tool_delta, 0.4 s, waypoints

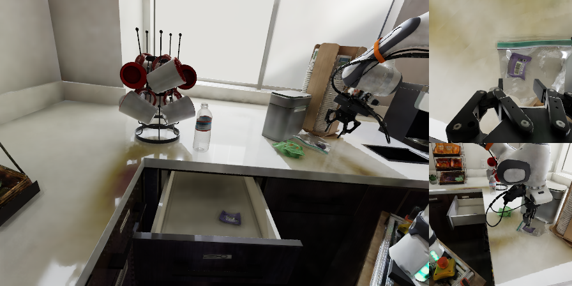R 585 284 899, -15 98 16, -73 -21 65, 56. Camera 369, 5 41 91, 99 -12 0

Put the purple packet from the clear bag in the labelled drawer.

R505509572499498519499
